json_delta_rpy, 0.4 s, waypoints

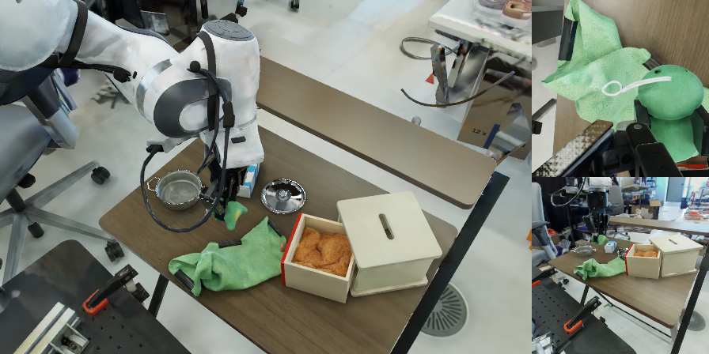R 535 66 132, -14 -2 -99, 94 30 -14, 32. Camera 224 -341 805, 47 46 -76, 70 -72 0

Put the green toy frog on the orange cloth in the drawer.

{"arm": {"position": {"x": 74.9, "y": -150.0, "z": 21.9}, "rotation": {"roll": -1.4, "pitch": -0.6, "yaw": 6.0}, "grip": 0.00}}
